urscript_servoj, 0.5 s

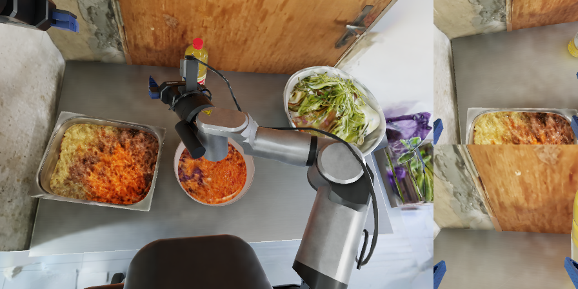R joints -100 -52 92 -100 -22 44 19, 598 6 252, 84 37 -40, 28 -92 -26, 100. L joints 23 164 39 -54 -31 -73 -94, 532 223 494, 56 -7 -82, -14 -99 -1, 101. Camera 145 -5 876, 36 -17 -92, -7 -98 16
servoj([-1.7503, -0.9012, 1.6024, -1.7464, -0.3820, 0.7704, 0.3334]) # right
rq_move(2) # right
servoj([0.4075, 2.8625, 0.6805, -0.9426, -0.5455, -1.2659, -1.6344]) # left
rq_move(0) # left

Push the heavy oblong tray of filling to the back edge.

servoj([-1.7298, -0.5516, 1.3450, -1.7260, -0.8786, 1.0510, 0.4360]) # right
rq_move(0) # right
